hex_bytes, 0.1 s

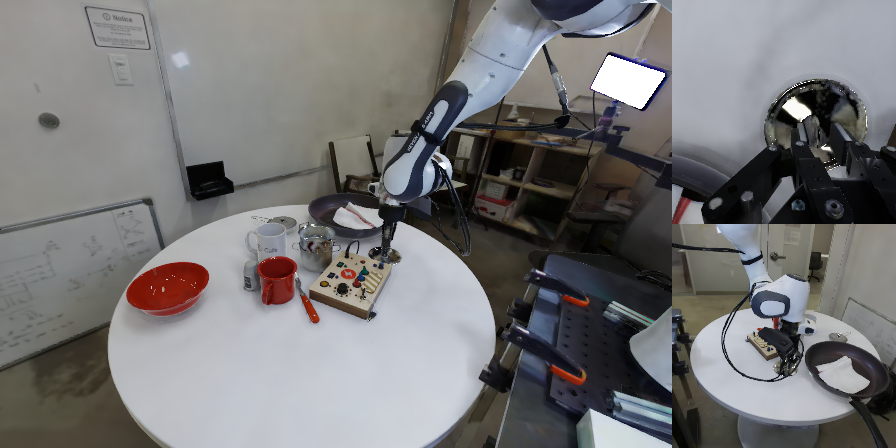R 173 480 747, 0 100 -2, -28 -2 -96, 27. Camera 498, 2 47 88, 100 -5 0

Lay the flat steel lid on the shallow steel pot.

8008008008018037F7ADC
